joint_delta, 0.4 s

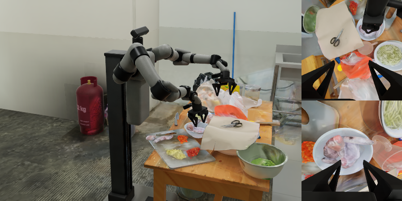R joints -53 25 -85 -114 -42 30 -69, 389 73 80, 17 9 -98, 54 82 17, 60. L joints -19 71 -8 -119 8 -7 -79, 499 203 236, 8 -52 -85, -88 37 -31, 89. Torso joints 600. Base. Camera 738 -1677 865, -33 88 -34, 94 35 0

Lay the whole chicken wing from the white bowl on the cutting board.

R504497498507497498504501 B500500500
